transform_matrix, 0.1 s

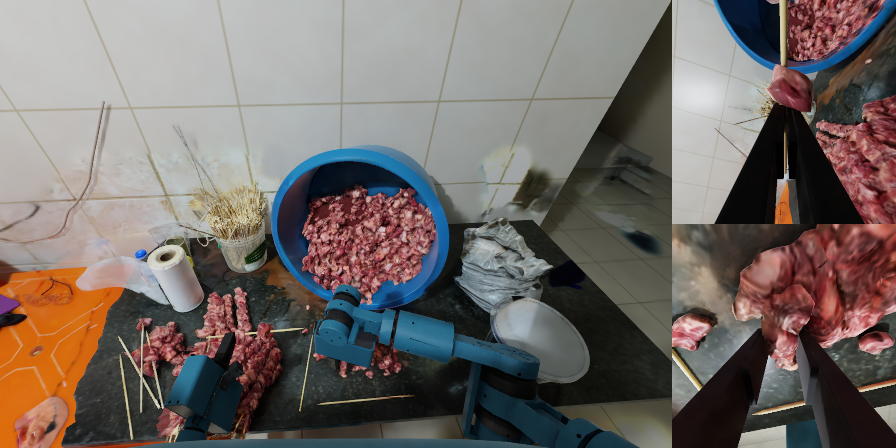R 421 -26 16, 0 0 -100, -28 -96 0, 22. L 393 227 199, 100 -8 0, -3 -34 -94, 2. Base. Camera 60 0 798, 77 -1 -63, 0 -100 1
right matrix: 0.961 -0.277 0.005 0.421 -0.277 -0.961 0.004 -0.026 0.003 -0.005 -1.000 0.016; gripper: 0.022
left matrix: -0.074 -0.031 0.997 0.393 -0.938 -0.338 -0.080 0.227 0.339 -0.941 -0.004 0.199; gripper: 0.002
base: 0.000 0.000 0.000

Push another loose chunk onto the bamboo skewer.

right matrix: 0.960 -0.280 0.005 0.421 -0.280 -0.960 0.003 -0.027 0.004 -0.004 -1.000 0.016; gripper: 0.013
left matrix: -0.074 -0.031 0.997 0.393 -0.937 -0.339 -0.080 0.227 0.340 -0.940 -0.004 0.199; gripper: 0.000
